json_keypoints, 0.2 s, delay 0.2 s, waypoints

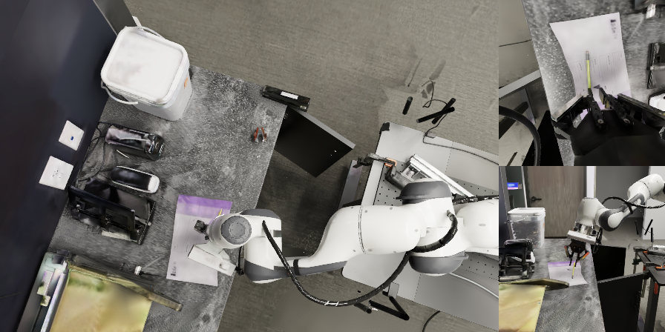R 791 334 38, 25 13 -96, 97 -5 24, 19. Camera 676 287 1235, 6 -17 -98, -94 -35 0
{"arm": {"points": [761.6, 318.2, 153.0, 772.3, 335.0, 33.0, 810.1, 332.9, 42.5]}}

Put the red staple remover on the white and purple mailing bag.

{"arm": {"points": [762.1, 298.7, 184.2, 747.6, 305.3, 58.8, 825.3, 305.7, 75.0]}}
